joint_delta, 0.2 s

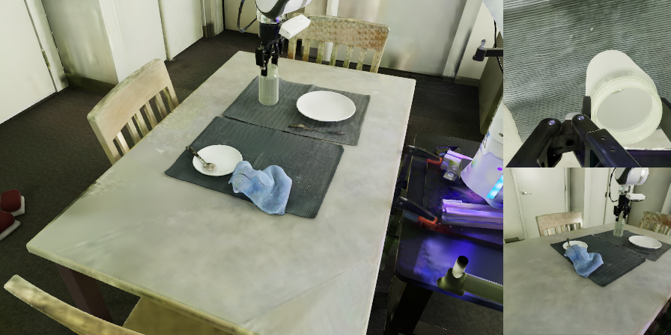R joints -13 46 -9 -80 7 126 -14, 690 -249 120, 0 0 -100, 19 98 0, 63. Camera 264 914 703, 30 -71 -63, -92 -39 0

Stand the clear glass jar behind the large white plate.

R497507504506502500497460
